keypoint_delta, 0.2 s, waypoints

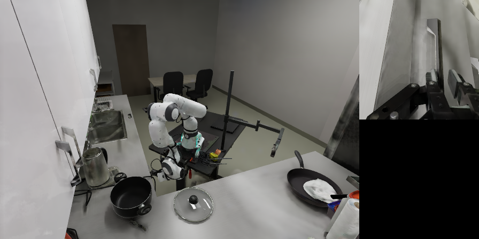R -229 1042 1094, -74 46 48, 61 76 22, 22. Camera 967, 0 45 89, 100 0 0

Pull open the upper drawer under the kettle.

R500498499514517505488484496
